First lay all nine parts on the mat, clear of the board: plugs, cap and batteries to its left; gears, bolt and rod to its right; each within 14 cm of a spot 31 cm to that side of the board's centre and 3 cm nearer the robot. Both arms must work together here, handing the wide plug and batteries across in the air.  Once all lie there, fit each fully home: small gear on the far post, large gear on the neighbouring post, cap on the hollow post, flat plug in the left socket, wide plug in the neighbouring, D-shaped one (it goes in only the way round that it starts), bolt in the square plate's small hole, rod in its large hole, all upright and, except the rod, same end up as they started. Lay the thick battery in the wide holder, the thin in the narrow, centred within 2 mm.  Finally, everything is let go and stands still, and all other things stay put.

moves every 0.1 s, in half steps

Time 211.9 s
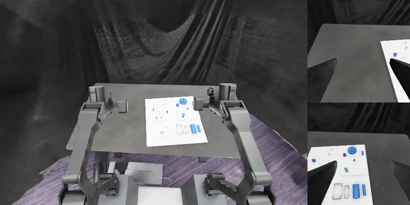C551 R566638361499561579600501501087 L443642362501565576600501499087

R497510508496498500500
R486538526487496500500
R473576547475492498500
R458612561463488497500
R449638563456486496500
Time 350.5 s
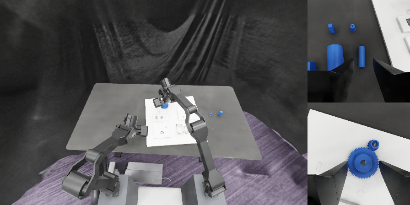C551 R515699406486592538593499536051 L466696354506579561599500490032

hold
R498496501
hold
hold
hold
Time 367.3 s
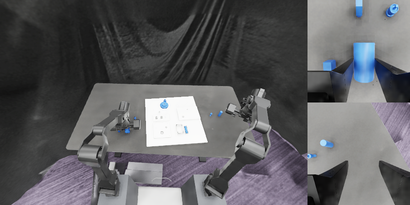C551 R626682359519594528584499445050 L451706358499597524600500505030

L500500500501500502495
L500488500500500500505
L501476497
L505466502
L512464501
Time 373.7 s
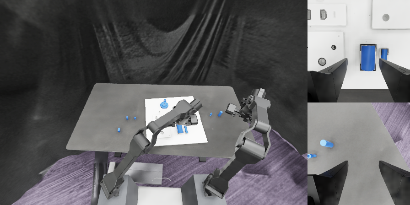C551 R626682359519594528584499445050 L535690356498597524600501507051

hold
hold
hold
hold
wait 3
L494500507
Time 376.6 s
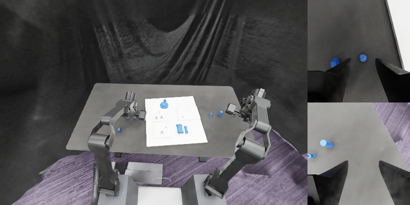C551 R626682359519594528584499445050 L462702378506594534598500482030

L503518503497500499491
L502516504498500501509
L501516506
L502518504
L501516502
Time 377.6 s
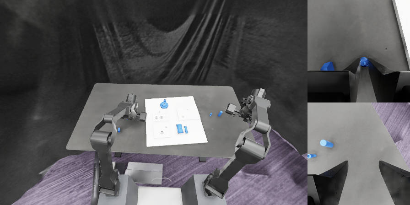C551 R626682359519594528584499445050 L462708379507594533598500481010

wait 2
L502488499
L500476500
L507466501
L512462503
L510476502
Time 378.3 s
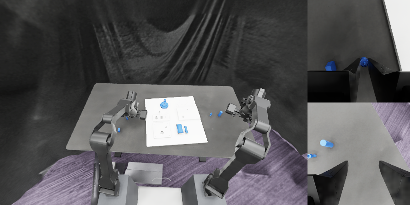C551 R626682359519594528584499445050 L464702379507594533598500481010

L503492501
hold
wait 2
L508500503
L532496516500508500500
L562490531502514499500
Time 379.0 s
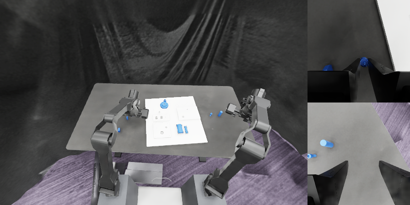C551 R626682359519594528584499445050 L468701382507594533598500479010

L592486537502520499500
L611486537500524500500
L622488532500526500500
L623490523503526501500
L612496510501522502500
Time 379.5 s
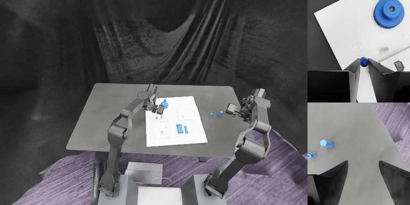C551 R626682359519594528584499445050 L496699389514594532591500459010

L588496504500518500500
L555498501500510500500
L521500502
hold
hold
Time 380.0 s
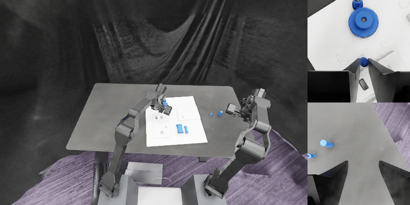C551 R626682359519594528584499445050 L506699389516594530588501453010

hold
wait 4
L498504501
L499508498
L497508499
L498504501
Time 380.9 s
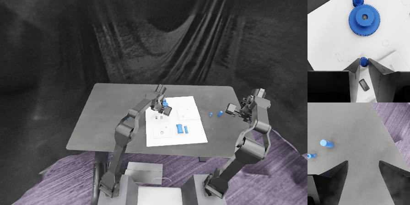C551 R626682359519594528584499445050 L505701389515594530588501453010

L500504500
L500504500
L500506500
L501504502
L500506500
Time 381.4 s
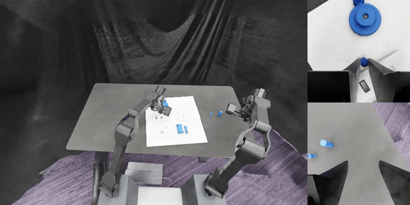C551 R626682359519594528584499445050 L505701389516594531588501453010

L500508500
L500508500
L500510500
L500512500
L500508500
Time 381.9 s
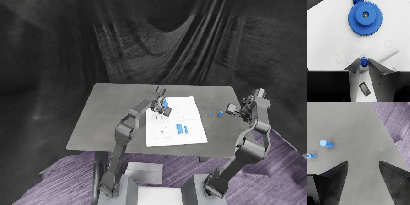C551 R626682359519594528584499445050 L505703389516594531588501453010

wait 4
L500500500
L500494500
L500496500500502500521
L500494500500500500521
L499484498500500500514
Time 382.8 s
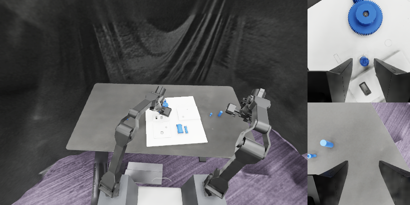C551 R626682359519594528584499445050 L505703389515594530588501453032

L500474500
L500464500
L500460500
L500472500
L501488502
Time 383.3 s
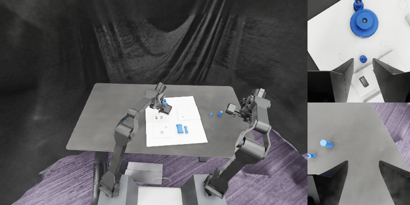C551 R626682359519594528584499445050 L505697389516594530588501453030

L501496502
L501496502
L500496500
hold
hold
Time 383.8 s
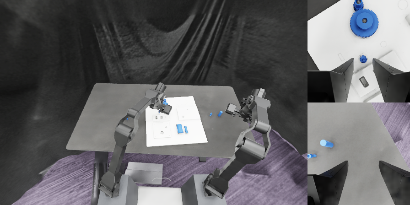C551 R626682359519594528584499445050 L505697389516594530588501453030

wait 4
L494498501
L478496501500496500500
L455496498499490498500
L431494494500486500500
L414494489500484500500
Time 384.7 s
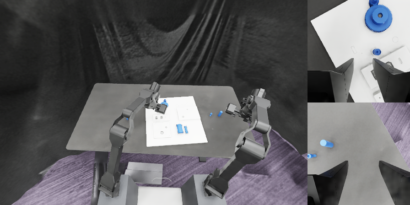C551 R626682359519594528584499445050 L495695389514594531591501459030

L397494481498480501500
L388496472500476500500
L381500460500474500500
L380506449500474500500
L382510439497474499500
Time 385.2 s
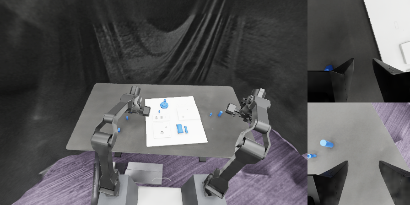C551 R626682359519594528584499445050 L466694380507594534598500479030

L391514431497474499500
L401518427500476500500
L413520425500476500500
L427522426498478501500
L439520433500482500500
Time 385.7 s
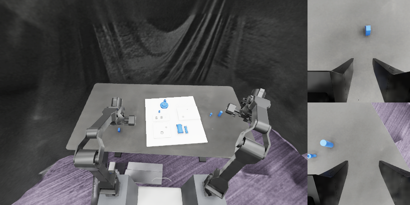C551 R626682359519594528584499445050 L444697362500594534600500499030

L452520443500484500500
L467516458500488500500
L483510473500494500500
L493504490
hold
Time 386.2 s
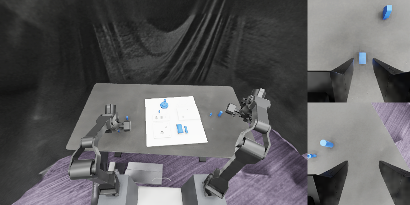C551 R626682359519594528584499445050 L438700354497594534600500507030

hold
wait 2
L499510503
L499520503
L497524503
L499522503
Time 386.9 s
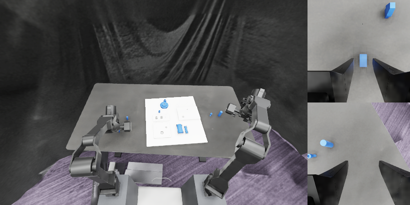C551 R626682359519594528584499445050 L438702355497594534600500507030

L499518503
L499516503
L501508502500502500476
L501504497497502499476
L499500498497500499489
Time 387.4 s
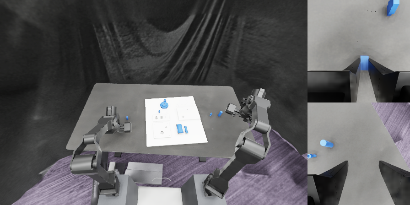C551 R626682359519594528584499445050 L437705355497594534600501506009

hold
hold
hold
L503482501
L505462502
L513448505
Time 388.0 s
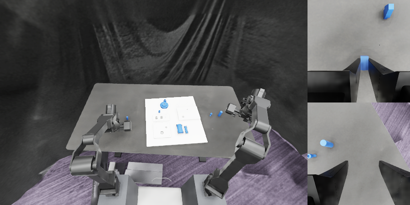C551 R626682359519594528584499445050 L438702355498594533600500506009

L520448506
L514470502
L503490501
hold
hold
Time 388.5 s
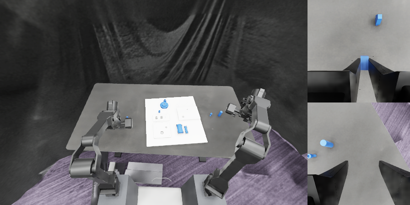C551 R626682359519594528584499445050 L441695356498594533600500506009

hold
L507498506
L526494523501500497500
L553488544501500493500
L583486561499500489500
L610490568498500486500
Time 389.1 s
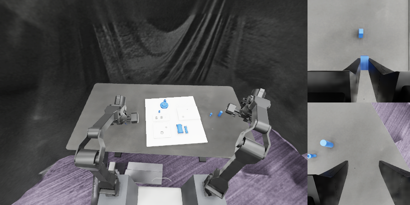C551 R626682359519594528584499445050 L453694366502594533600496506009

L633494569495500485500
L649500562495500485500
L661506550493500485500
L663512534493500485500
L652514521493500485500
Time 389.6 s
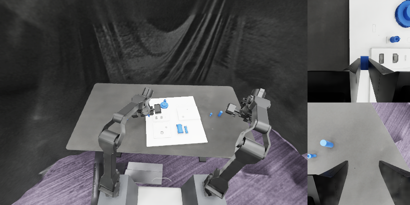C551 R626682359519594528584499445050 L491696379513595529599484506009

L633518507492500488500
L601516500494500492500
L562510496
L525504497
hold
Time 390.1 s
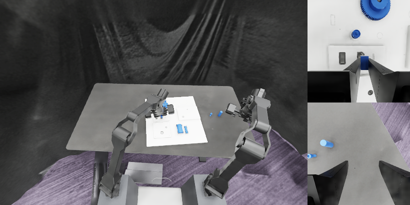C551 R626682359519594528584499445050 L509699379518595526598480507009

hold
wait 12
L500506500
L498512501
L499516498
L499514498
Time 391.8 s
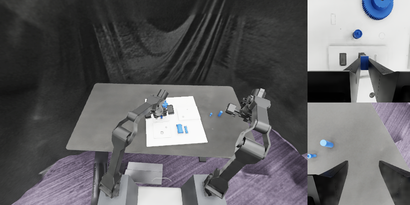C551 R626682359519594528584499445050 L508701379518595526598480507009

L499510498
L500506500
L499502503
L496502502
L495504502
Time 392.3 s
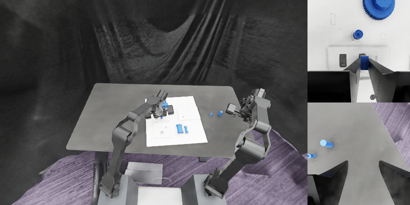C551 R626682359519594528584499445050 L508701379518595526598480507009

L494502505
L493502503499500503500
L492502502500500504500
L496502500504498514500
L499504498507498521500
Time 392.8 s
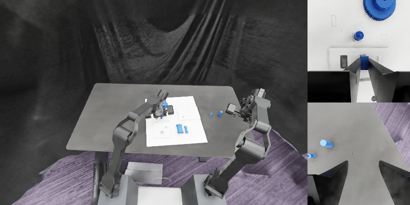C551 R626682359519594528584499445050 L508702380514595527599484506009

L502504499508498523500
L500504500510498522500
L501506497508500518500
L501506497505500515500
L502508499502498508500
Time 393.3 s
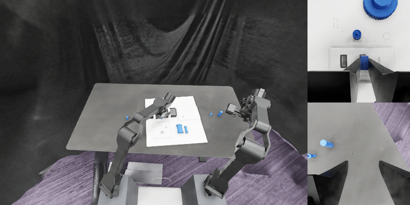C551 R626682359519594528584499445050 L509703379499594534600500506009

L502508499
L501510497
L501508497
L500504500
hold
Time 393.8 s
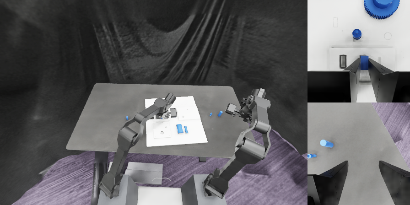C551 R626682359519594528584499445050 L509704379498594534600500507009

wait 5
L499500498
L500496500
L499498498500500500520
L500496500500500500520
L499482498500500500513
L500464500
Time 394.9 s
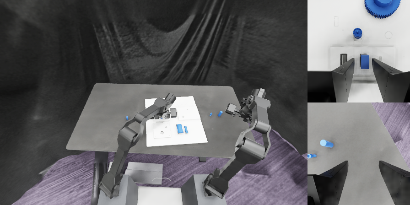C551 R626682359519594528584499445050 L509703379497594533600501506028

L496454500
L488450503
L492470502
L496486502
hold
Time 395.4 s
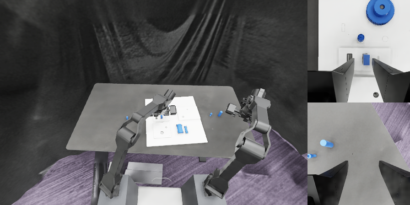C551 R626682359519594528584499445050 L507696379497594533600501507028

hold
L501496502
L501496502
L501496502
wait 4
L485500505
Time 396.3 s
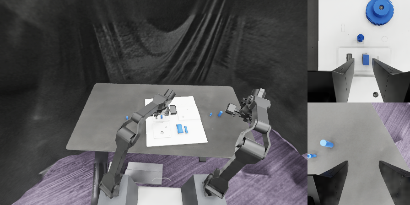C551 R626682359519594528584499445050 L507696379497594534600500507028

L439504517
L381510528498502501500
L332514526
L308516513499502503500
L306518494
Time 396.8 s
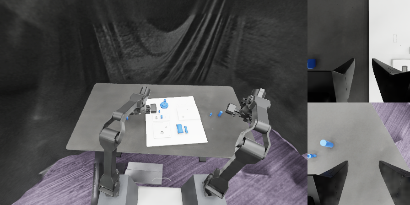C551 R626682359519594528584499445050 L472698384498594533600500506028

L326520476501502502500
L367518468
L423512476503504501500
L470506487
L494502496
